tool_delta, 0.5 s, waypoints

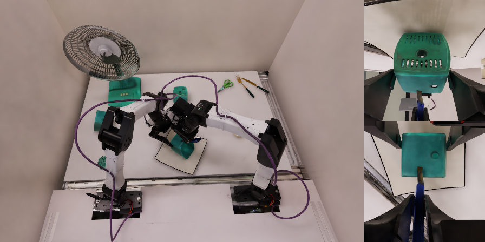R 21 808 431, -30 94 18, 53 1 84, 13. L -34 881 474, 39 88 -26, 56 0 83, 77. Camera 964, 0 84 55, 100 0 0

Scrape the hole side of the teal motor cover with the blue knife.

R498529498496500508487 L500500500500500500477
